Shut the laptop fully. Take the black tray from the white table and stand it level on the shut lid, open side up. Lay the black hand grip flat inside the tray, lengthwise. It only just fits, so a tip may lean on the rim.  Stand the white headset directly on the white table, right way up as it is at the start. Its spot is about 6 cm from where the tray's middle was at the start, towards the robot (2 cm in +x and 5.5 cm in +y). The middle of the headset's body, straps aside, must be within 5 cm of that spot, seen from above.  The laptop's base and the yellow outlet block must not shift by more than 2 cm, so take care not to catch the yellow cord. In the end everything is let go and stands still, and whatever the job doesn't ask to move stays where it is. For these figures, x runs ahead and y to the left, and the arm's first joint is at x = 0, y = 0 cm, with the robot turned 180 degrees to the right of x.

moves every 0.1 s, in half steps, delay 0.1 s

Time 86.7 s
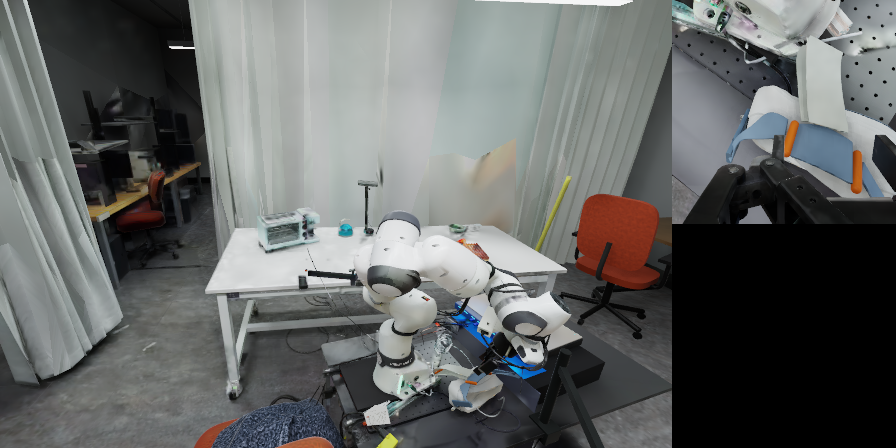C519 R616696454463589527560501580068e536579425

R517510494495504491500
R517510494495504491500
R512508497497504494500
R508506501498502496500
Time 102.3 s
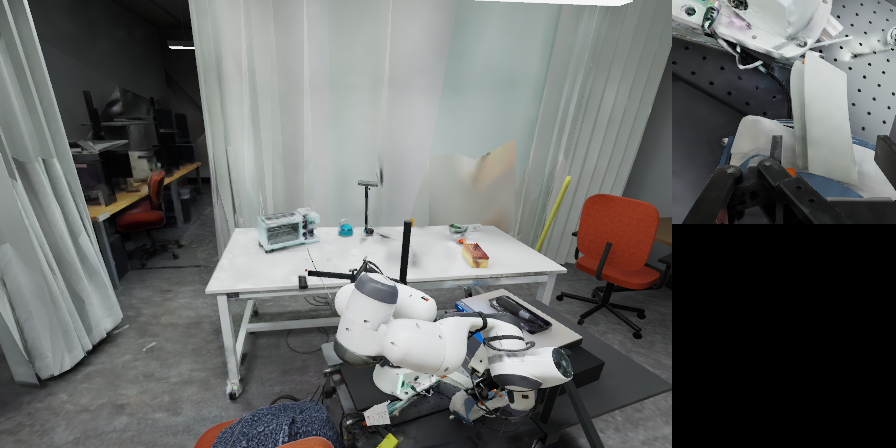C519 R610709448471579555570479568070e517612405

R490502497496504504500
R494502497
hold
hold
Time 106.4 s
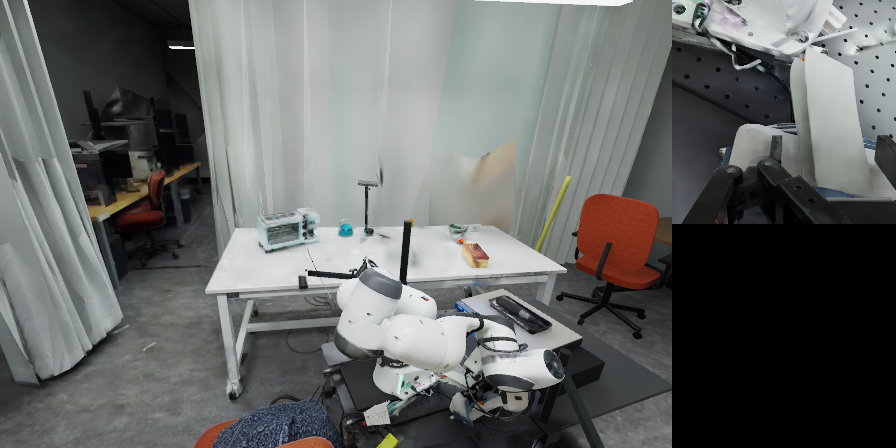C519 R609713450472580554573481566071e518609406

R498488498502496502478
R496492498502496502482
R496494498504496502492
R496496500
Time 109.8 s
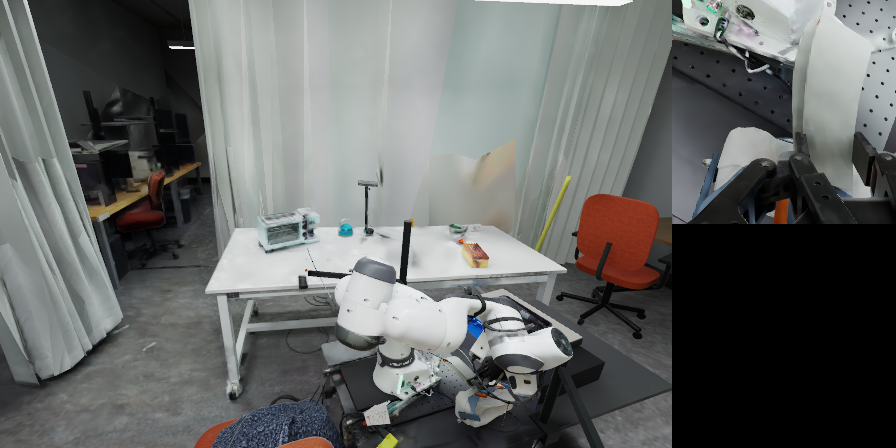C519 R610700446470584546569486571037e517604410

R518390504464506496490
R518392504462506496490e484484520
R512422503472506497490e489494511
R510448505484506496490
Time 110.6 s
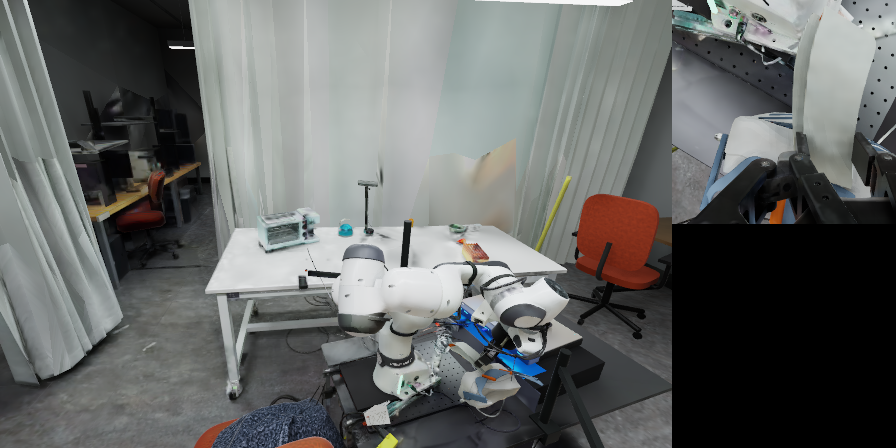C519 R612683446471592526569501573037e515598415

R508480505498506496490
R506484503
R502490500
R500496500
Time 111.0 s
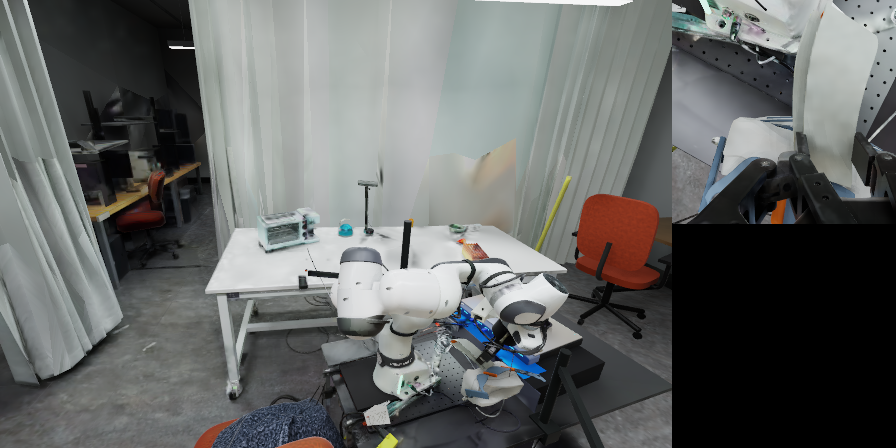C519 R614681447474593526570500571037e514600414

hold
hold
hold
hold
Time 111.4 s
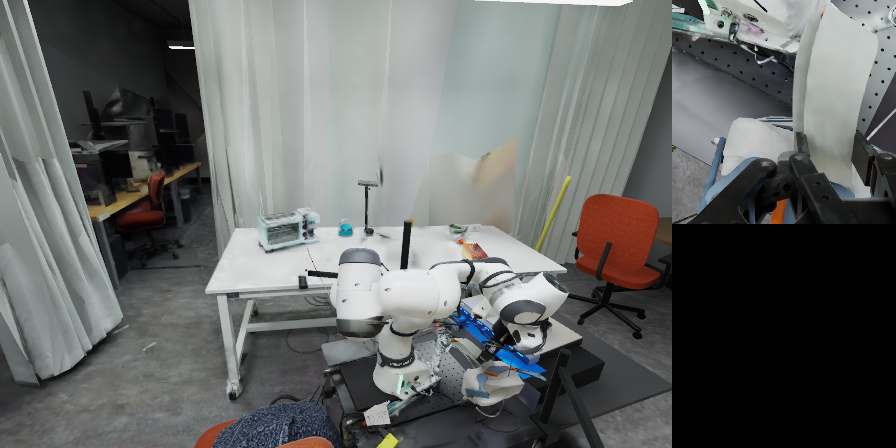C519 R614681446474593526571500571037e514600414

hold
hold
hold
hold
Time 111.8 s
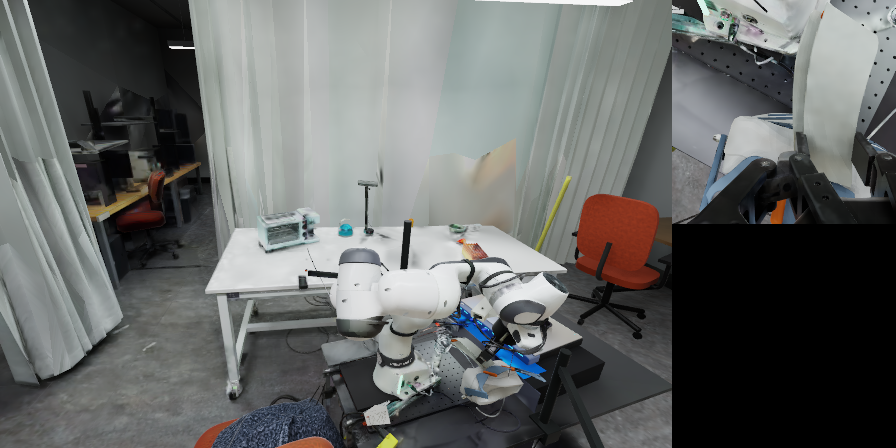C519 R614681447474593527571500571037e514600414

hold
hold
hold
hold
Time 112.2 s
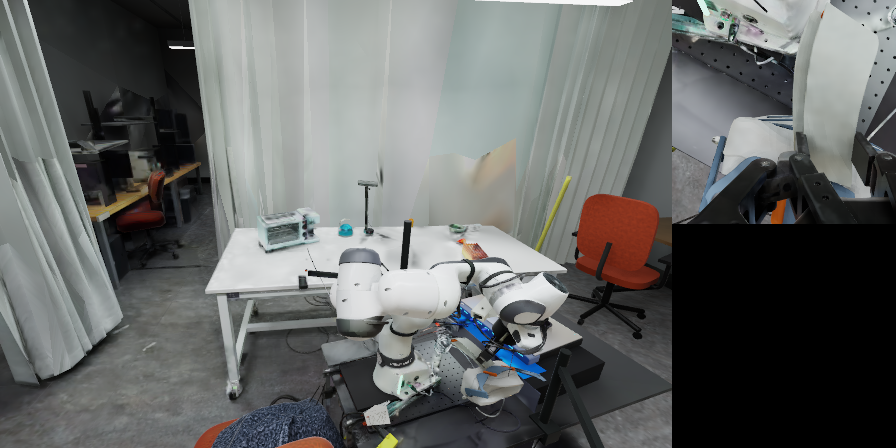C519 R613681447474593527571500571037e514600414

hold
hold
hold
hold
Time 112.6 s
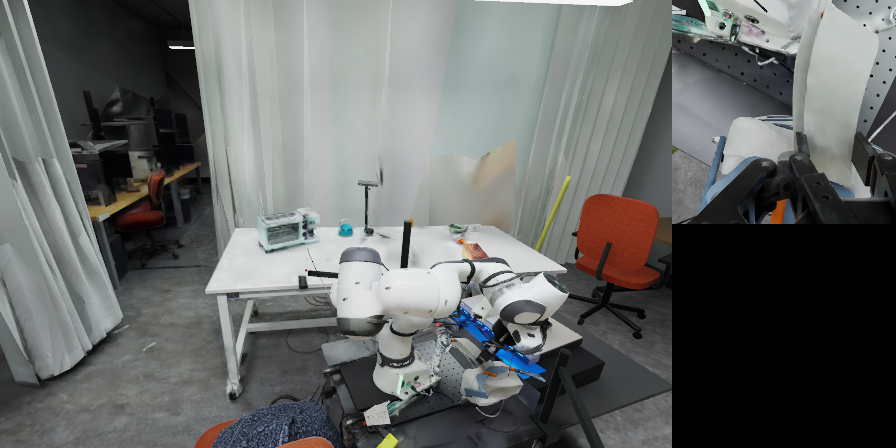C519 R613681446473593526571500571036e514599415

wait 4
R498470540504502496490
R496442578507504495490
R493418610507506493490e486546476
R487408625507510495490e492562463
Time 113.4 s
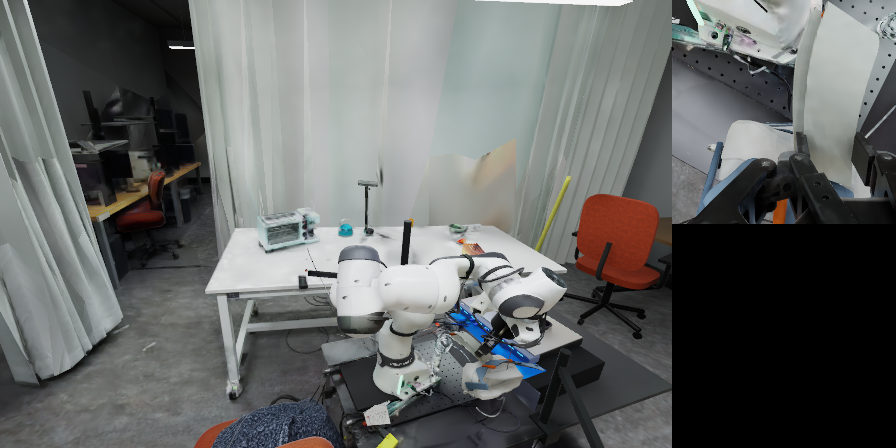C519 R614676452474592528570498571036e513599415

R482406633507510495490
R482404637511510493490
R482402637511510493490e524562446
R482402633511512493490e534550447
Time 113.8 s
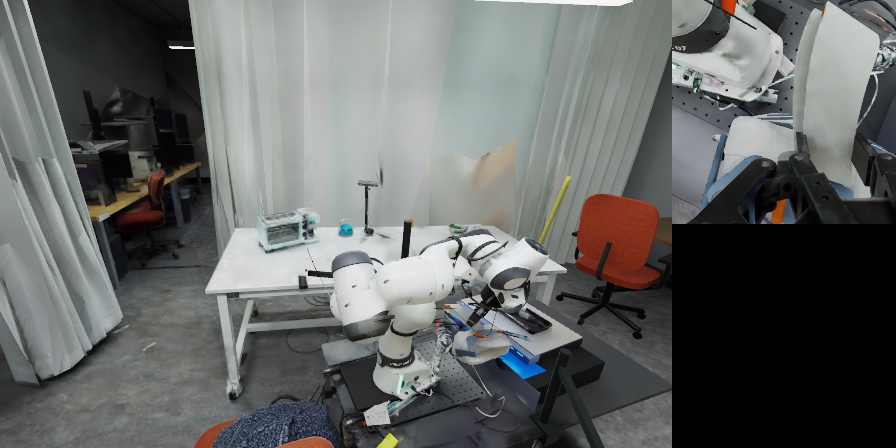C519 R612660474479592532572493569036e514602412

R482402631511512495490
R484402631511512495490
R493398630511512495490
R501394629511512495490
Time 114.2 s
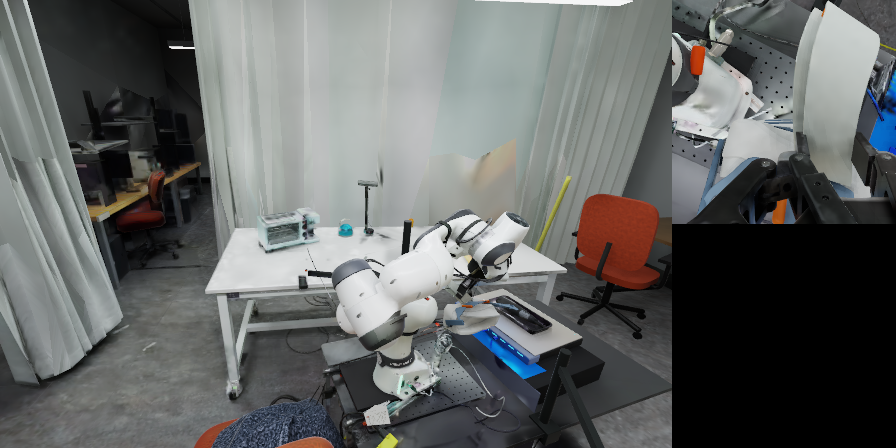C519 R608647494482591536574488567036e519603409

R509388626508508499490
R515386624508504503490
R524384623503500506490
R532380622501496510490
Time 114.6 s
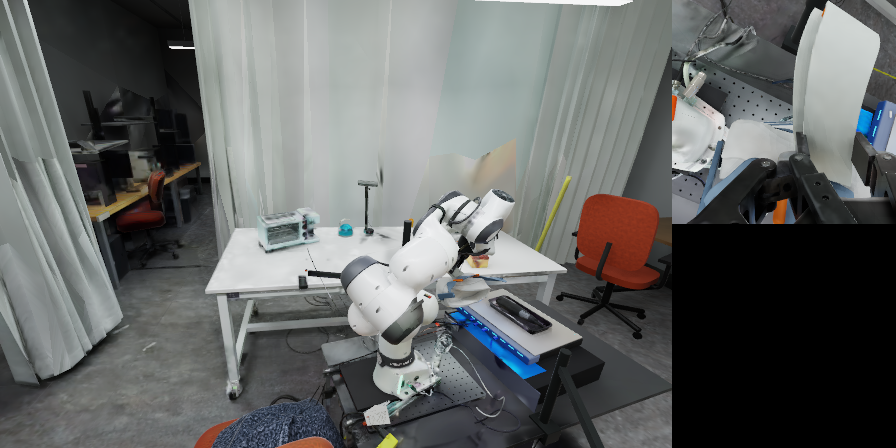C519 R606632512483590540573484567036e529597410

R538378623499494512490
R544374623497492514490
R546374621494490516490
R544372617492490515490
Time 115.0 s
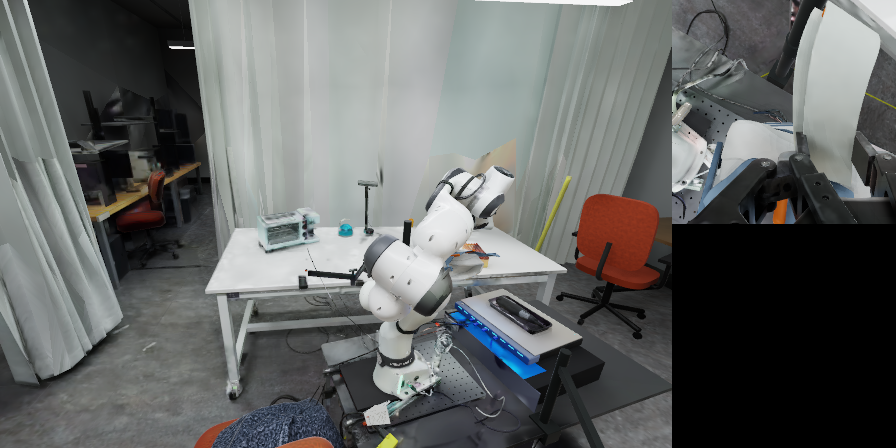C519 R608616530476588540568486572036e545584418

R545372613492488517490
R547372609492488517490
R545374609492488517490
R545374607492488515490
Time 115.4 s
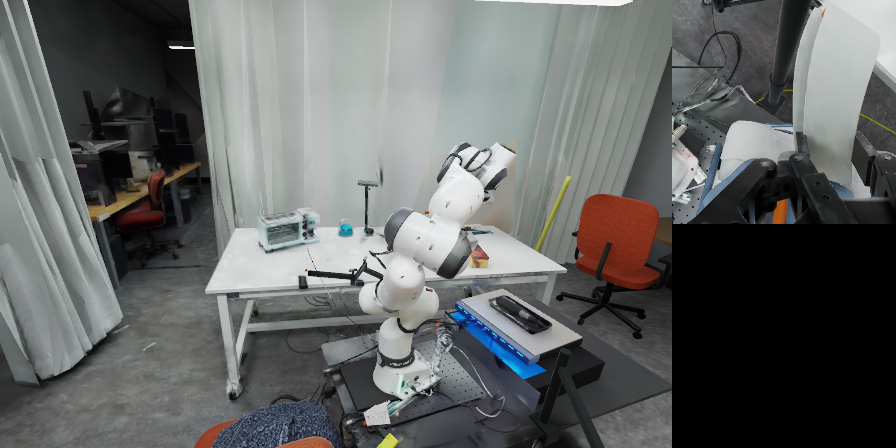C519 R610599548465586536562493578036e558572436

R533384608493488511490
R523392609491488507490
R510412600490492503490
R501428589490496501490
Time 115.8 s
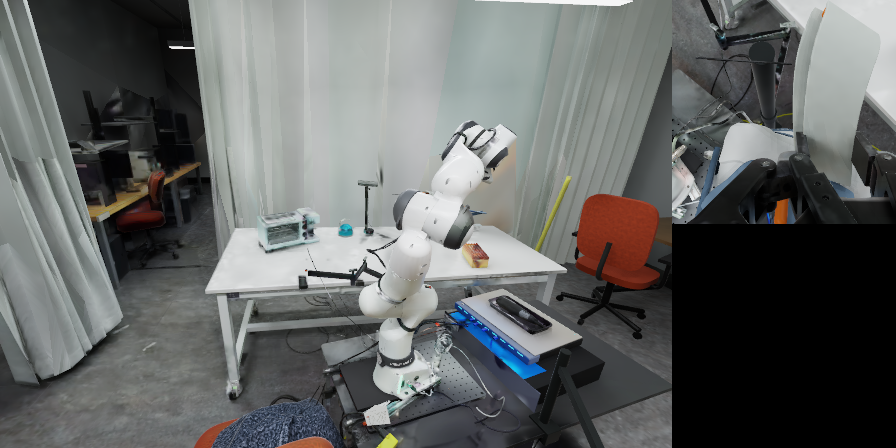C519 R609585566455583532555498584036e565566458

R496440576490498499490
R487450565492500497490
R482456558492502495490
R476460556492502495490
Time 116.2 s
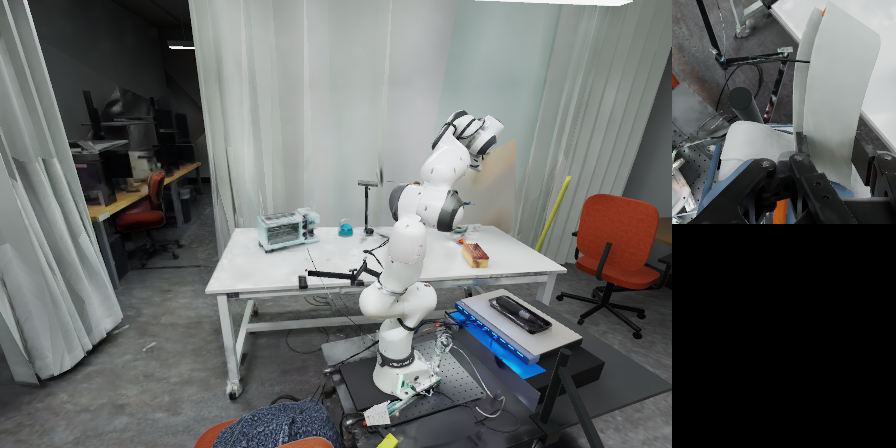C519 R602580580453584527550501587036e565565476

R488464535492506497490
R488466535492508497490
R484466539492510497490
R475464546492510497490
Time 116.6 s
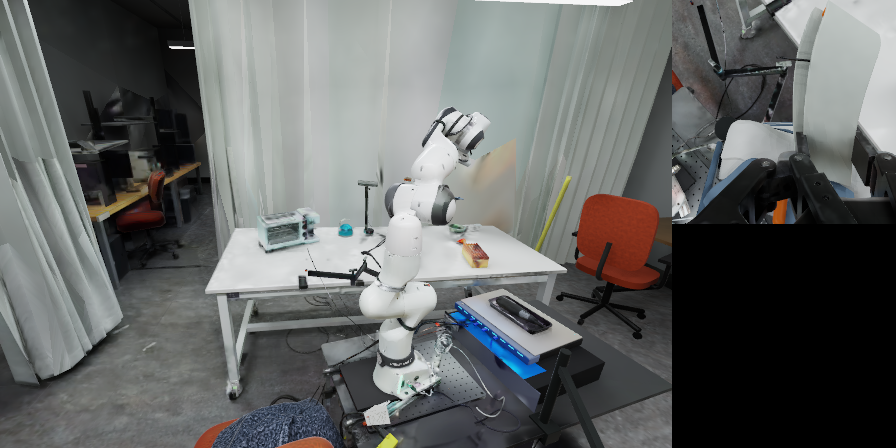C519 R596578588452584524546501589036e564565486

R484466535492512497490
R482466538492512497490
R480466542490512497490
R473462549490512497490
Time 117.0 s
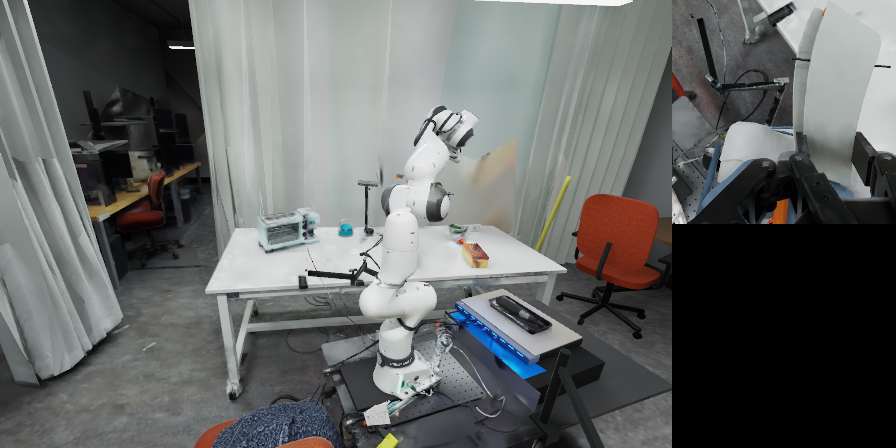C519 R587576598450584521543503590036e562568496

R488468537490512495490
R490474543491514491490
R487476547491514491490
R481474552493514493490
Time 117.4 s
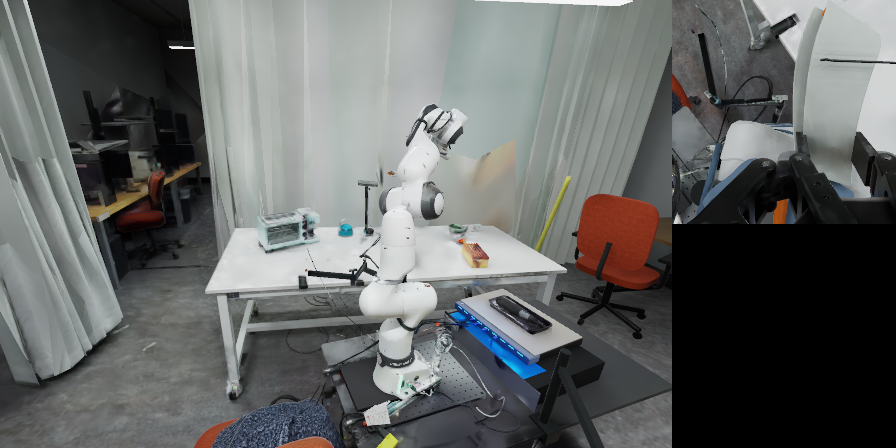C519 R580575606449584519541505591036e562571505

R480486558493516493490
R484498561491518491490
R493504552491518489490
R499518548493522489490
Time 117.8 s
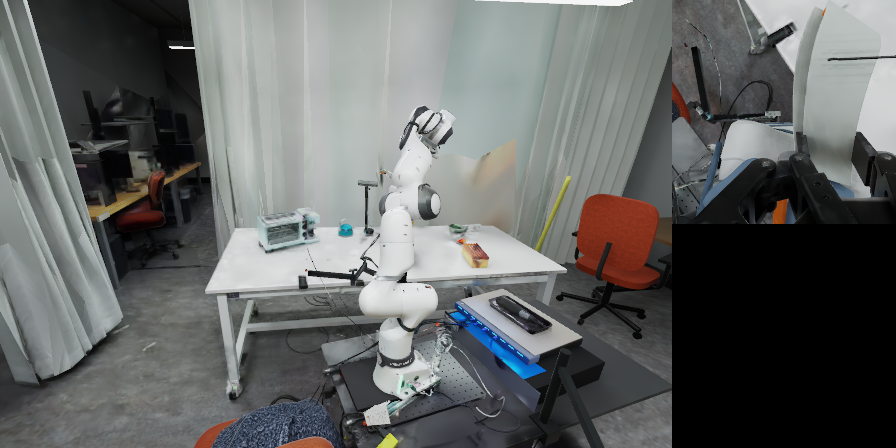C519 R571578619449584516541507591036e563577516

R507528545493524489490
R510528543497526490490e471500505
R518538540497528490490
R522548536499530490490
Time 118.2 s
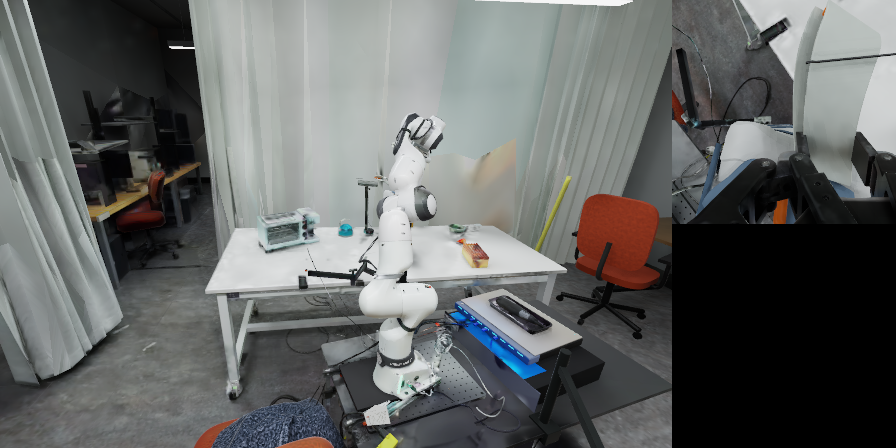C519 R568586627452586515544508589036e560580521

R527554533499530492490
R533538515499526492490
R535538510499526494490
R537540510501526494490
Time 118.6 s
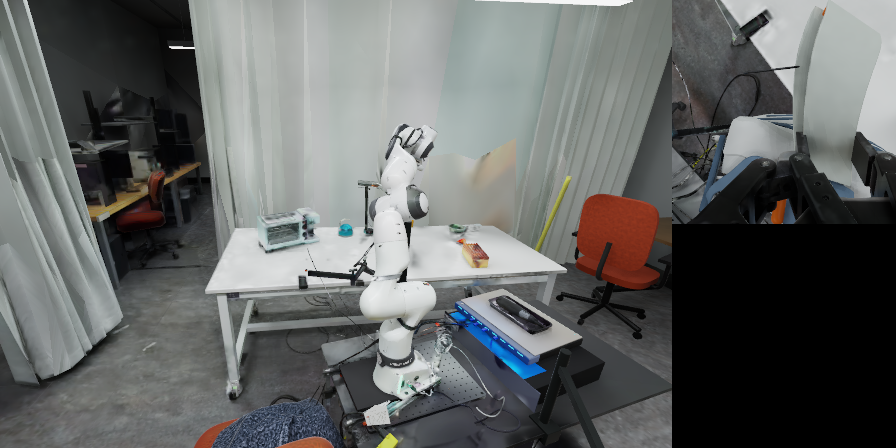C519 R566598635455588517550508586036e554580521

R539548516501528494490
R536534506501524494490
R533536507501524494490
R535538510501524494490
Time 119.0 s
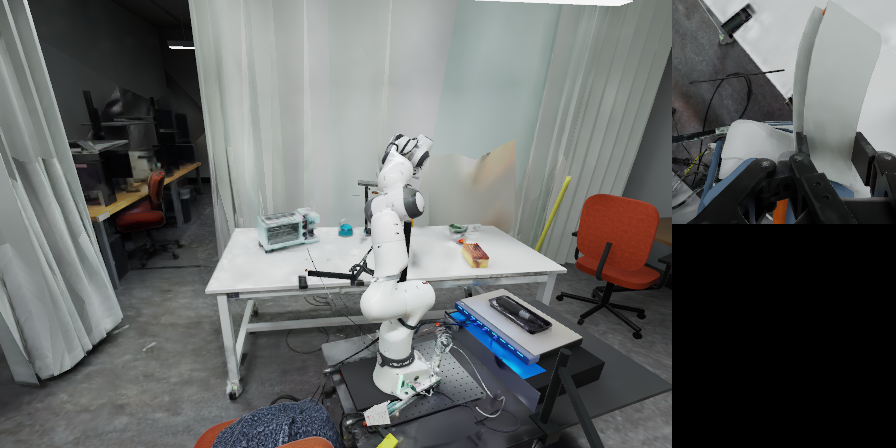C519 R566608640457588519554508584036e551580521

R537546516501526492490
R537534510501524492490
R537538514499526492490
R536542518499526490490
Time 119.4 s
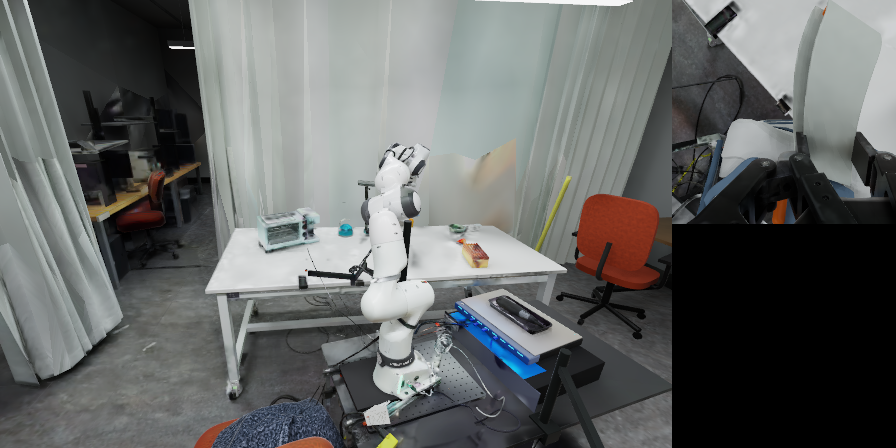C519 R566619646459589522559507581036e548580522

R538548524499528490490
R538534518499526490490
R536536522499526492490
R536536526501526492490
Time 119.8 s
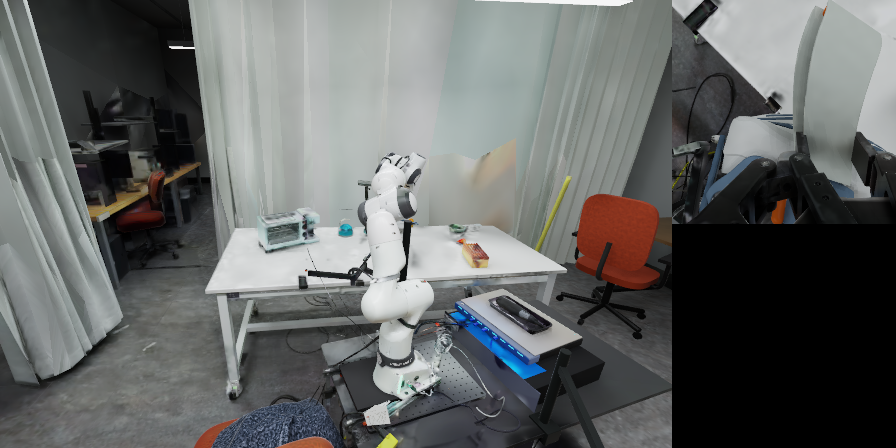C519 R566629650463590523563506578036e545582524

R533542532501526492490
R529528527503524494490
R527530531502524496490
R527532535504526496490
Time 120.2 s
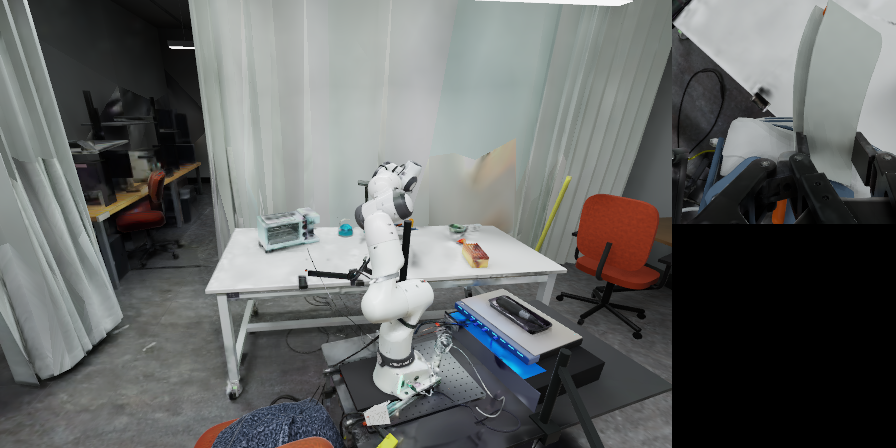C519 R567642655468592523567505574036e543586528

R526538539504526496490
R527524533504524496490
R527526535503524494490
R528528537503526494490
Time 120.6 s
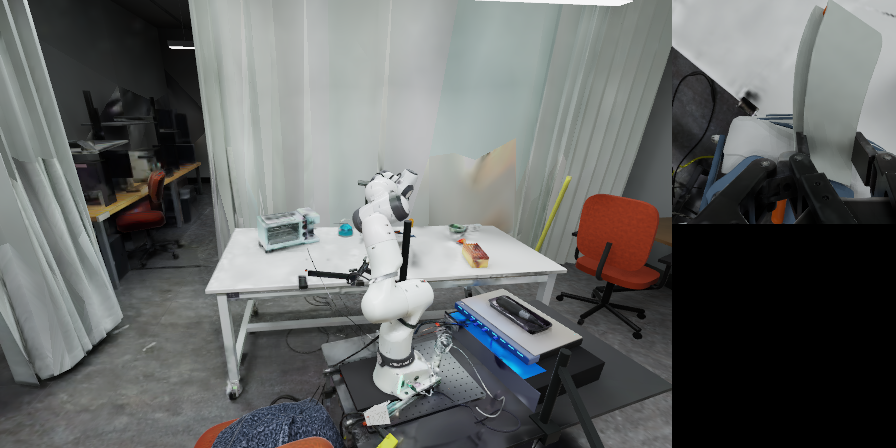C519 R566653660470592525571504570036e541590532

R528534543505526494490
R528520537505524494490
R530524537505522494490
R530526539504522496490
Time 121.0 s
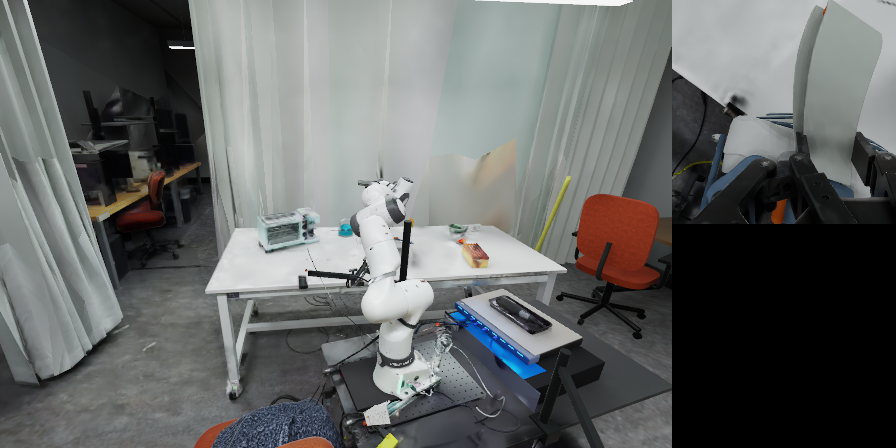C519 R566665664473593526575503566036e539595536

R532532543504520496490
R532516538504518496490
R534520538507518495490
R534524540507516495490
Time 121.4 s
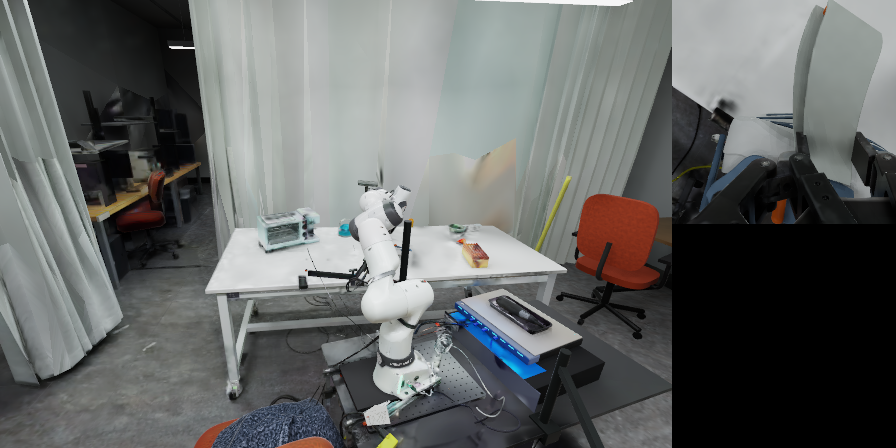C519 R566677668475593526577503563036e538600539

R532532539506516497490e516526520
R533516536506514497490
R535520536506512497490
R535522536506512497490
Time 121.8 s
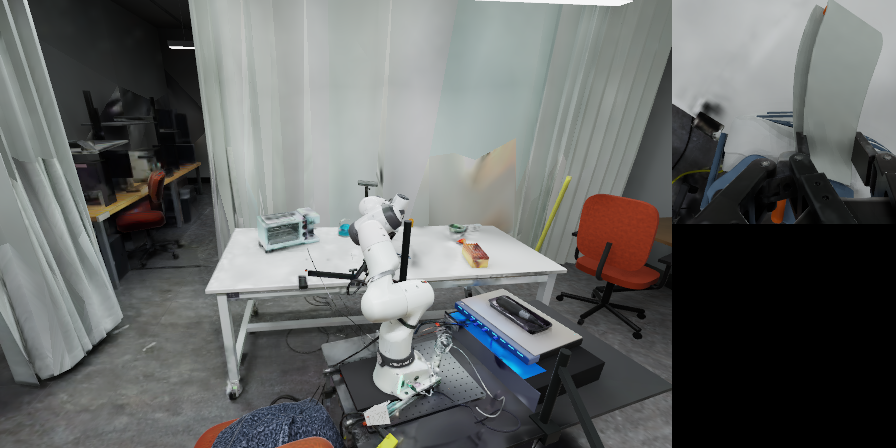C519 R566689670476593526579503562036e538606542

R532526538508510497490
R531512535508510497490
R531508531508508497490
R531498529508506497490
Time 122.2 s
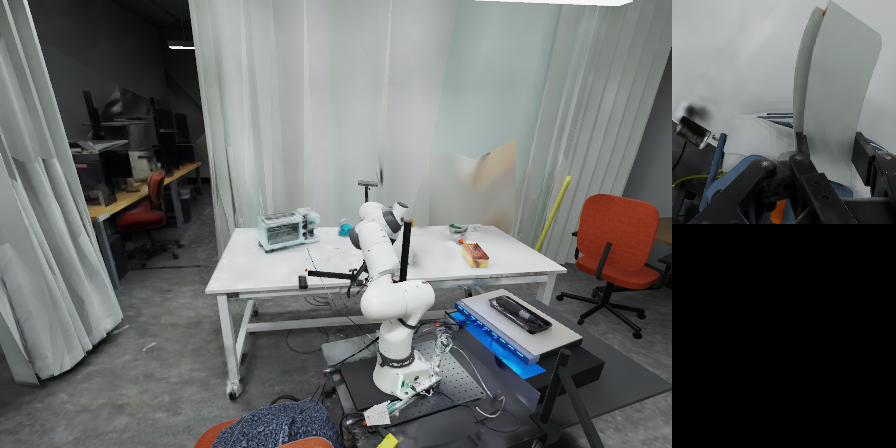C519 R565698672476593528580503560037e539610545

R534506520505506494490
R537510514503506494490
R539516508503506494490
R544518506503506492490
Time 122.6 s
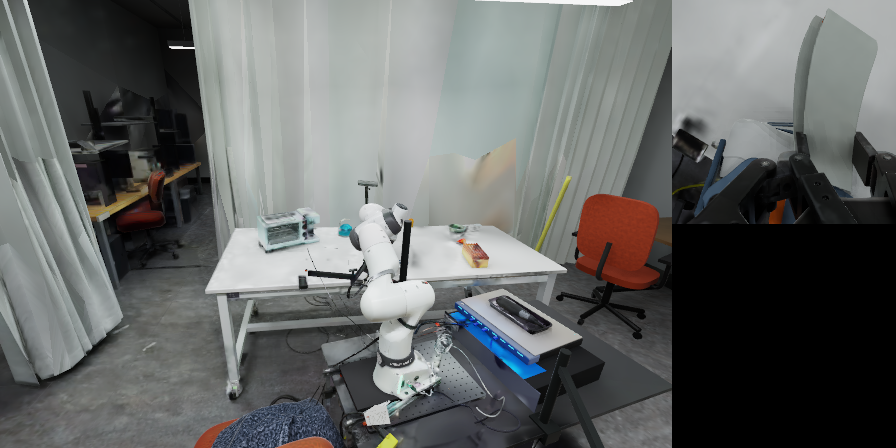C519 R564700674474592529580504560037e539612546

R550518505503506492490
R552518505503504490490
R552516505503504490490
R550512505503504490490
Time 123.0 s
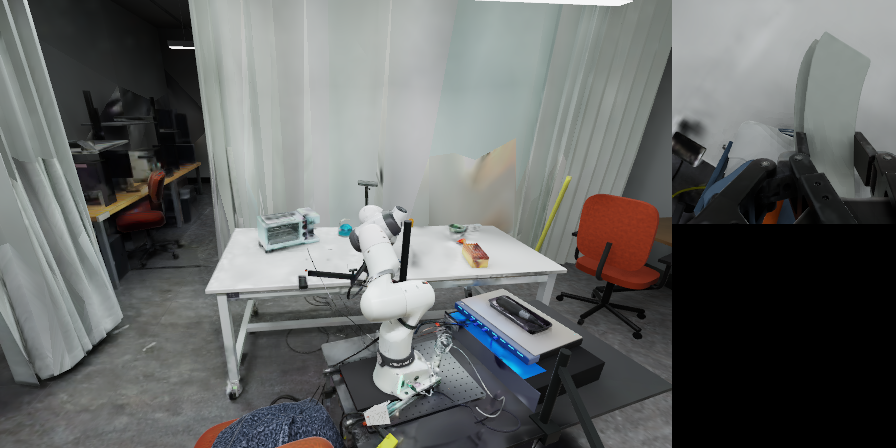C519 R564703674474592529580504560037e539613546

R550510505503504490490
R550510505501504490490
R550510505501504490490
R550510505501504490490
R550510505501504488490
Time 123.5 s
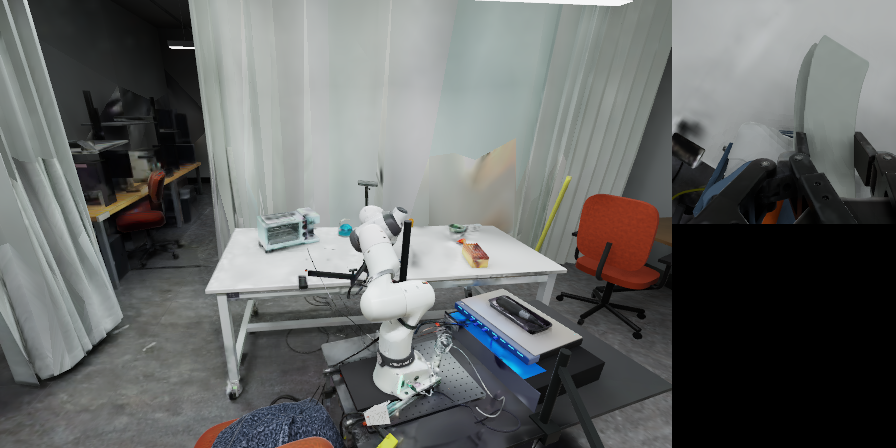C519 R564703674473592529580504560037e539614547

R550510503501504488490
R550510503501504488490
R550510503501504488490
R550510503501504488490
R552496505501504488490
R554482508501504488490
R556470508501504488490
R557456510501504488490
R561450512501504488490
R561444514501504488490
R561448516501504490490
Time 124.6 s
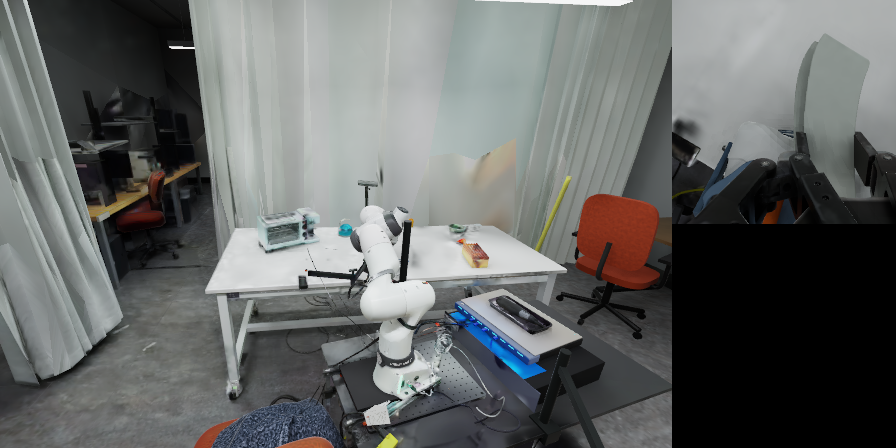C519 R566703675474592530581504559037e540614547

R558454518499504490490
R553456513499502490490
R545458511499502490490
R541468508499504490490
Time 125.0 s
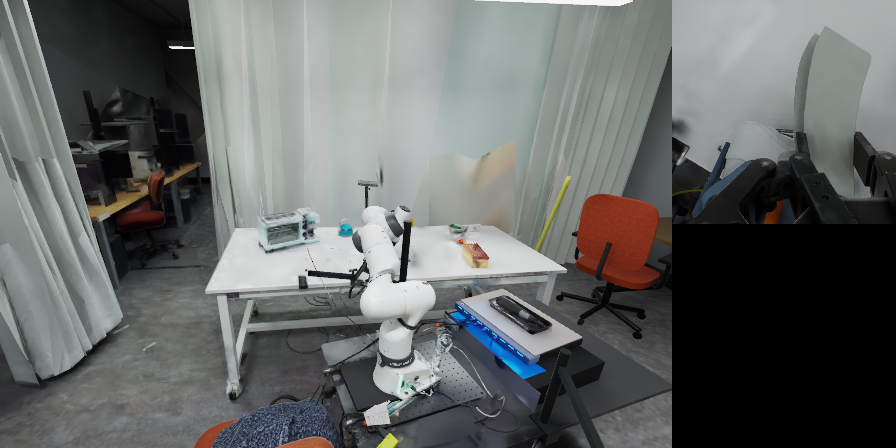C519 R569702677474592531581503559036e542615548

R538474506497504492490
R538482504497504492490
R538488502497504492490
R538494502497504492490
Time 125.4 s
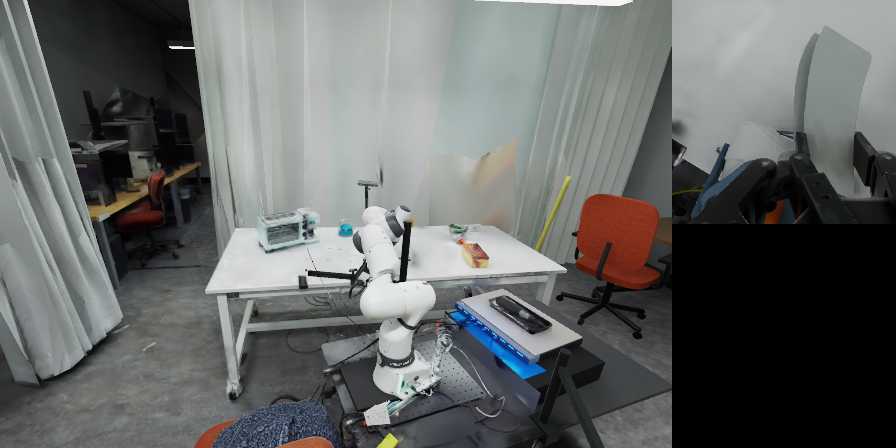C519 R569702677474592531580502560036e542616548

R540498500497504492490
R542498500497506492490
R544502501499506492490
R544506501499506492490
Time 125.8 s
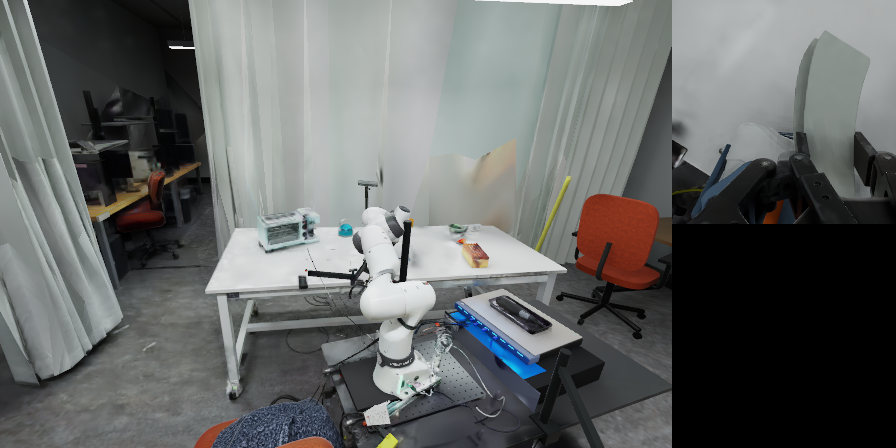C519 R568703677474592530580503560037e542616548

R546504501499506492490
R546504501499506492490
R546504501499506492490
R546504501499506492490
R546504501499506492490
R546504501499506492490
R546504501499506490490
R546504501499506490490
R546504501499506490490
R540494500499506490490
R536484502499506490490
R532474503499506490490
R526464503499506490490
R525456507499506490490
R525450509499506490490
R525442513499506490490
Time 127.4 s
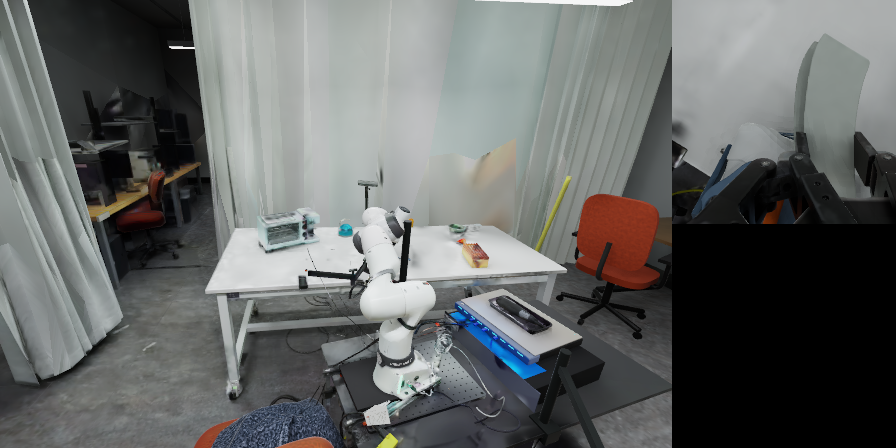C519 R568703677474592530580503560036e543617548

R526436517499506490490
R529438515497506492490
R531444511497508492490
R533448507497508492490
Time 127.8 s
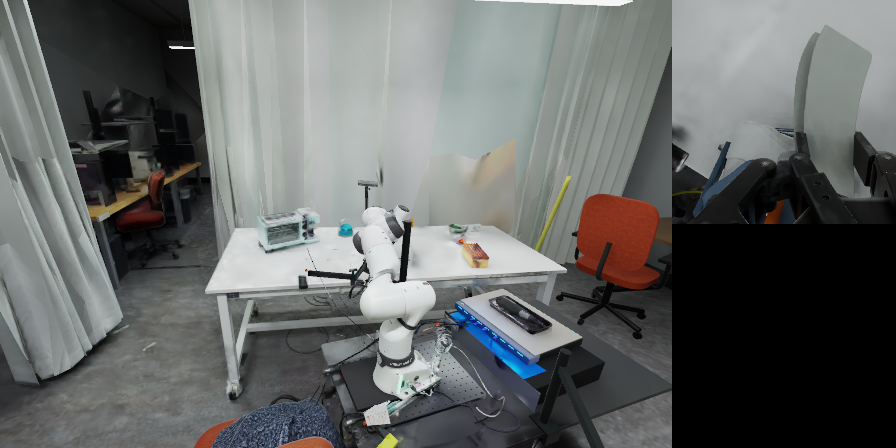C519 R566701679474591531579503561036e543617548

R538452506497508492490
R536452504497508492490
R538452504497508492490
R532456503499506492490
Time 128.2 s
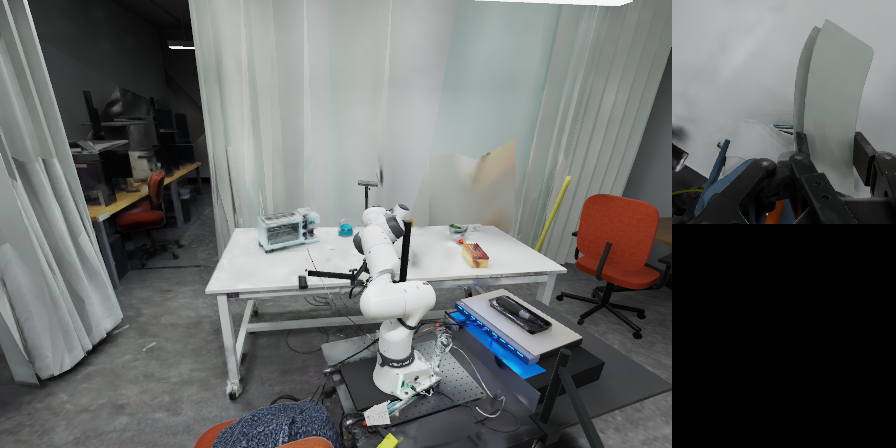C519 R569699679476592530580501560036e543617548

R520468502498504496490
R506482501
R498492498
R494498497
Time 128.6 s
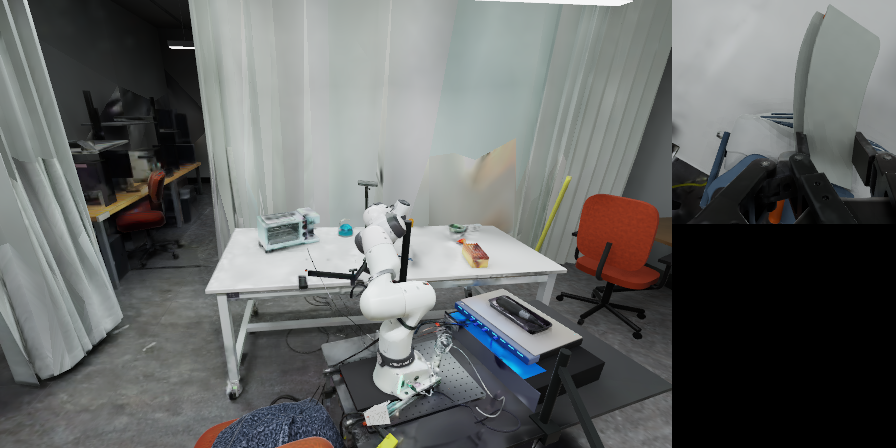C519 R572695680479593530581500558036e544617548

R496500496
R496500498
R496500498
R496500498
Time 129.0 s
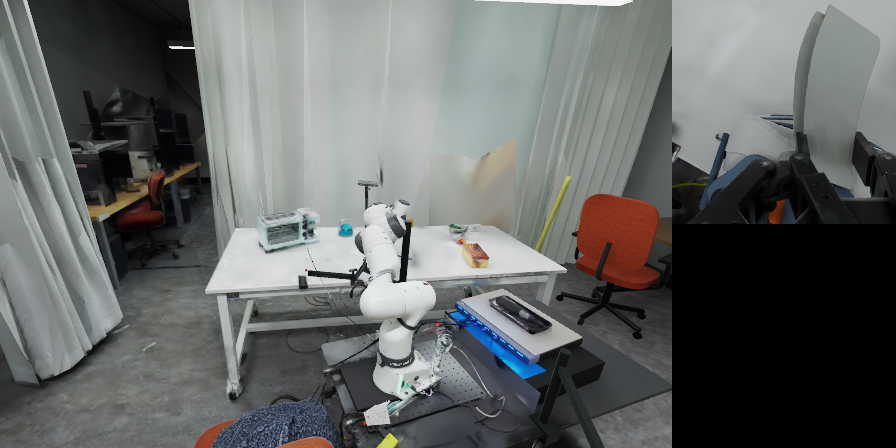C519 R571695680479593530581500558036e544617548

R496500498
R496500498
R496500498
R496498498
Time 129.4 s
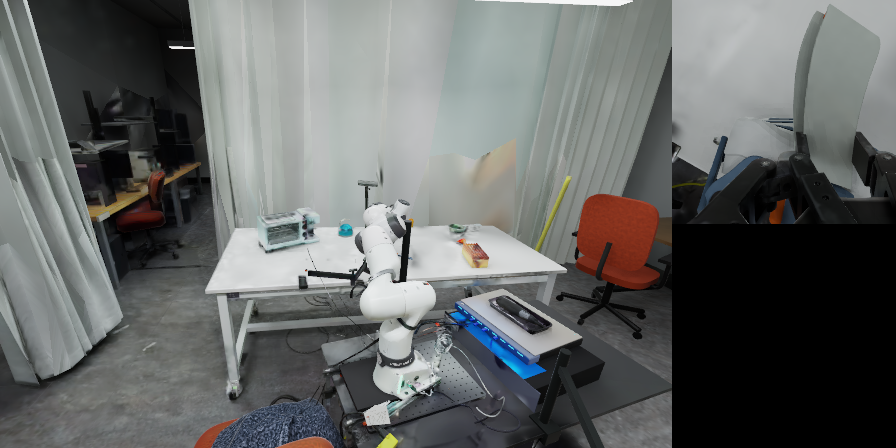C519 R571695680479593530581500558036e544617548

hold
hold
hold
hold
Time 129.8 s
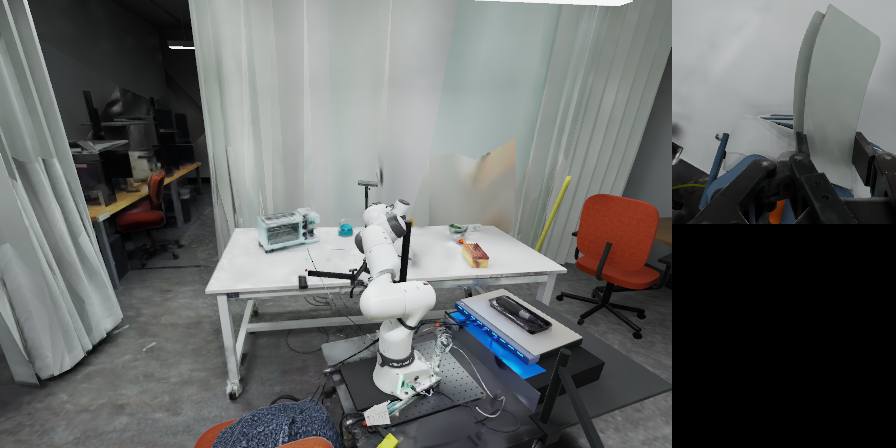C519 R571695680478593530581501558036e544617548

hold
hold
hold
hold
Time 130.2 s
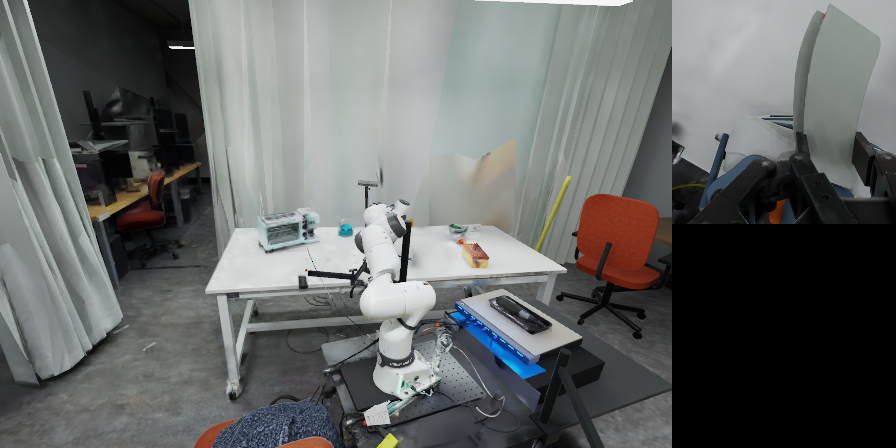C519 R571695679478593530582501558036e544616548

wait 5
R496504500501500490490
R488508499500500482490
R484510500500502478490
R482512500500502478490
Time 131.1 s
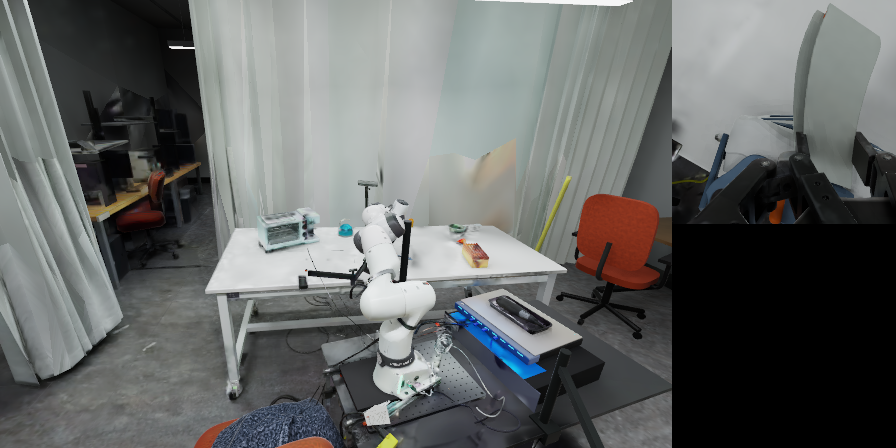C519 R569696679482594529580496560036e542616548

R490510501500504484490
R502512500499506490490
R512514501501508494490
R518516504501508494490
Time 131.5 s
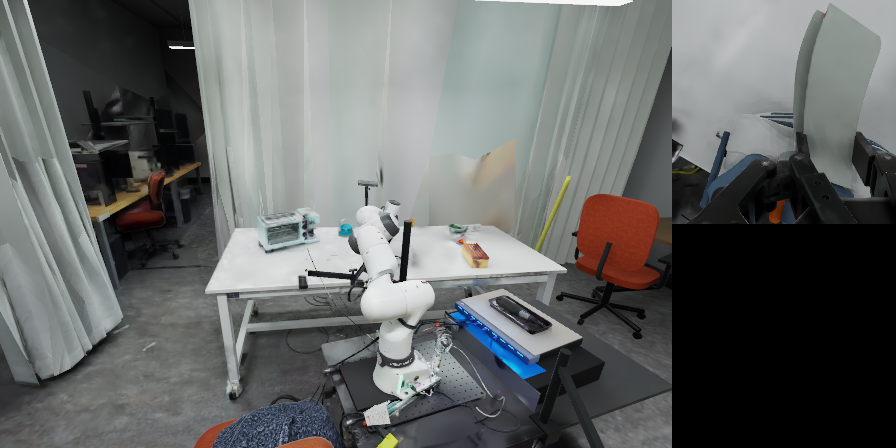C519 R566698678487595529579493561036e538616547

R517518506500508496490
R511514507500506496490
R509510509502506496490
R507508511502504496490
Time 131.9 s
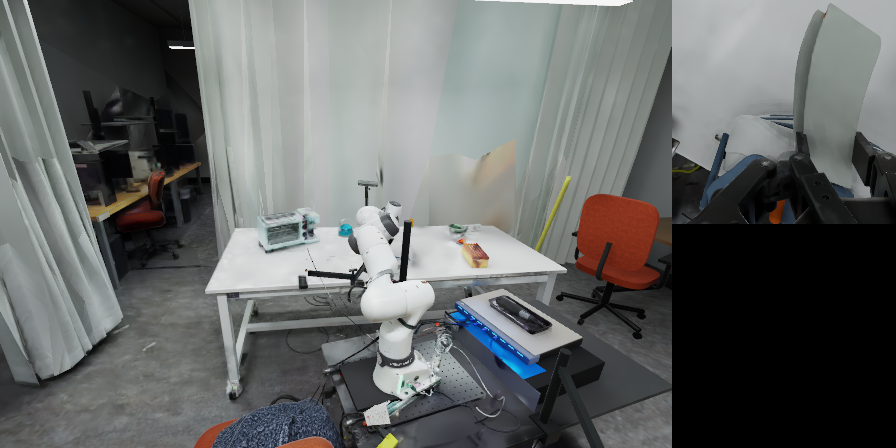C519 R567699678488595528580493560036e537616547

R507508513502504496490
R505506513
R505506513
R505506511
